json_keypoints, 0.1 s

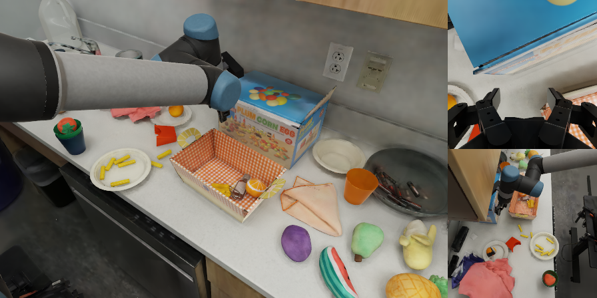R 705 47 140, 25 4 -97, -42 -90 -14, 64. Camera 105 -404 672, 60 43 -68, 58 -82 0
{"arm": {"points": [675.4, 42.7, 255.9, 722.8, 84.8, 145.8, 688.0, 9.7, 133.8]}}

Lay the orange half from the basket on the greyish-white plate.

{"arm": {"points": [599.1, -53.0, 262.9, 671.4, -24.8, 162.1, 613.8, -82.0, 140.0]}}
